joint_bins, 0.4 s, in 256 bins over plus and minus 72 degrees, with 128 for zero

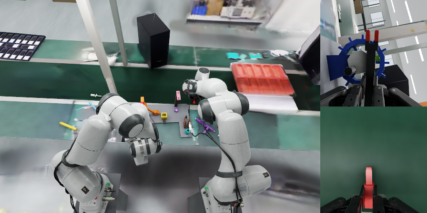R joints 17 53 -12 -90 16 140 -6, 684 -270 -6, 0 0 -100, 6 -100 0, 16. L joints -39 44 -9 -144 115 78 98, 463 210 100, 94 33 6, 2 -23 97, 16. Camera -132 6 1185, 53 0 -85, 4 -100 2

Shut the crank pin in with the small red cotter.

128 117 127 119 130 126 128 0 128 128 128 128 128 128 128 0
